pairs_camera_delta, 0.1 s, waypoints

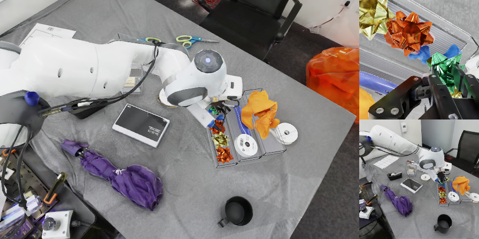R 141 -46 882, 21 28 94, -61 -71 35, 24. Camera 831, 0 -45 -89

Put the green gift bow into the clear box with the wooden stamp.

position x=-50 y=-45 z=-67 rotation rx=-0.8 ry=-0.4 rz=+0.4 grip=-24
